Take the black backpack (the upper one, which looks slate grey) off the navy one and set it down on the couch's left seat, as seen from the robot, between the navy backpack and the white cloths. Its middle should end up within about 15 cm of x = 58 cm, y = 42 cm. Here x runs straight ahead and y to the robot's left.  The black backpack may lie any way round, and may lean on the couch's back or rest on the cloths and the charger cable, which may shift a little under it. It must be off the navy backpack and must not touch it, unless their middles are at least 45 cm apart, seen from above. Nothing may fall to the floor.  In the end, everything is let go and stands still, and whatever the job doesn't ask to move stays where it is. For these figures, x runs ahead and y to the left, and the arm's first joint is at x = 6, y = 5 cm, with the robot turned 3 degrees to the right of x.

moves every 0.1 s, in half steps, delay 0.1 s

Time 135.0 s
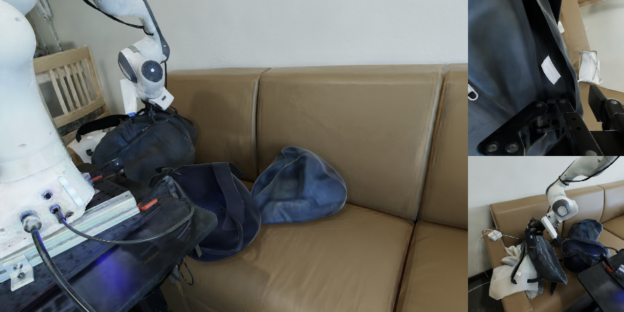C527 R387585548458554573495419558029e415456438

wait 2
R507490485
R514484469
R515484467
R525468445
R531452426
R524458434
R515466448
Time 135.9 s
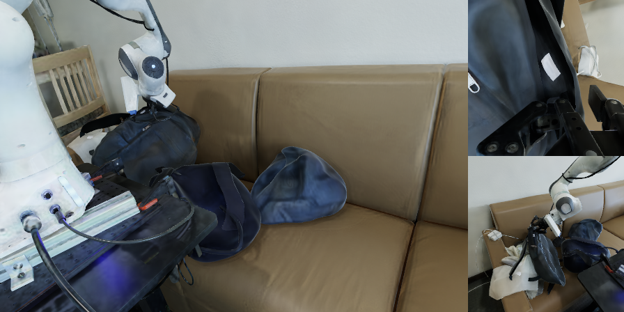C527 R392582544459555573494419558029e415452436

R501478463
R489490475
R487494481
R488496483
R491498487
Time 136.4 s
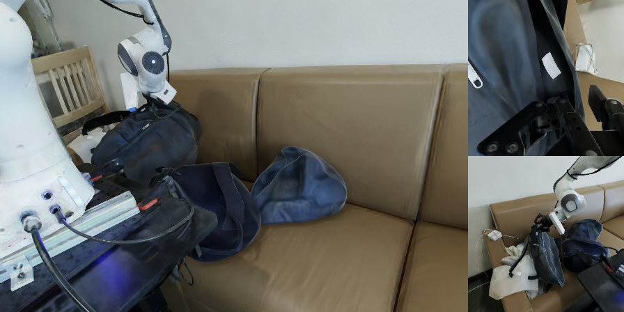C527 R394578540459555573494419558029e416447432

R494500489
R497502492
R500502496
hold
hold
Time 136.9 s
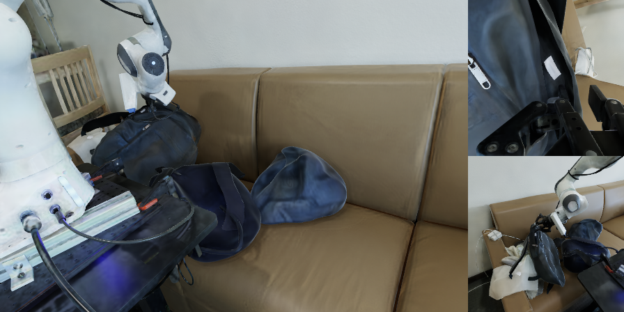C527 R393578538458554573494418557029e416446431

hold
hold
R500506500
R500506500
R500506500
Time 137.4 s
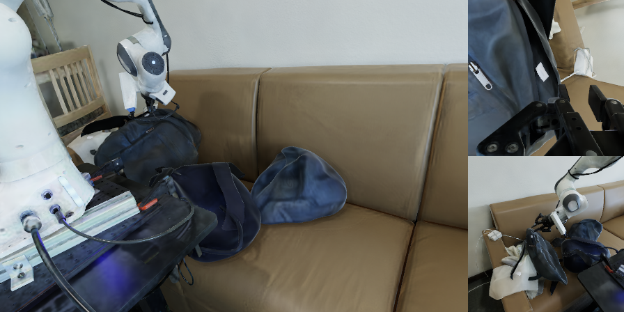C527 R393577538457554573495418557029e416446431

R513486477498500499540
R524464456498500499540
R533426432498500499540
R536390417501502498540
R524358414503500499537
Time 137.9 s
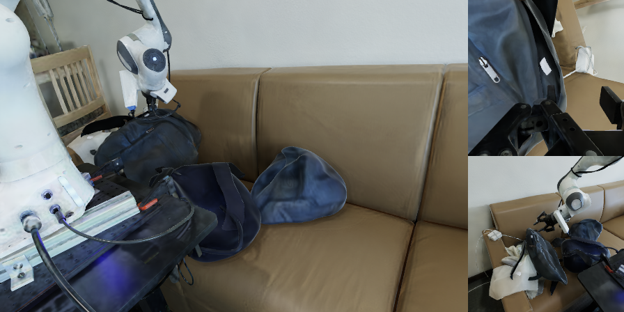C527 R396574533458555572495419558057e416441427

R512340415503500499527
R499378436501500498517
R494420455500500500508
R490462473
R493488486
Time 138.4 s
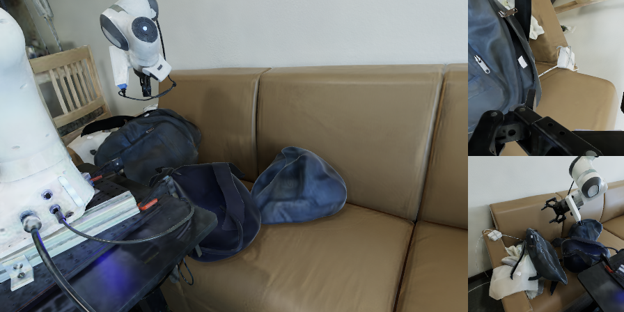C527 R399553523459555573495419558089e409426411

R495498496
hold
R500496504
R502496505
R502498505
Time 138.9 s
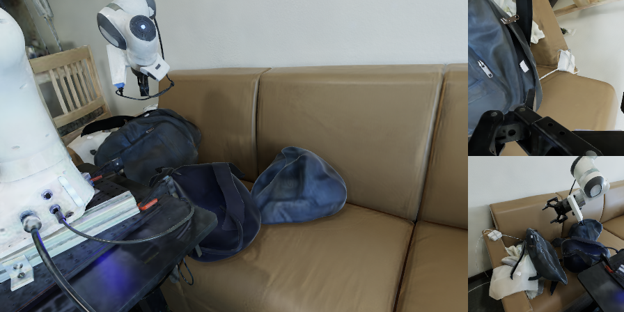C527 R398553521458554573495419558089e407425409

R502498505
R500500504
R500500504
R500500504
R500500504
R500500504
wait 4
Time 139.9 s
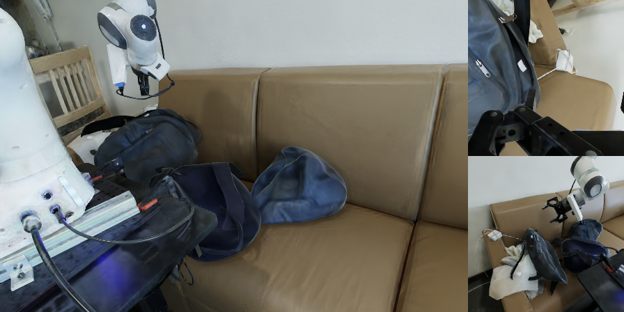C527 R399552522458554573495418558089e407425409

hold
hold
hold
hold
hold
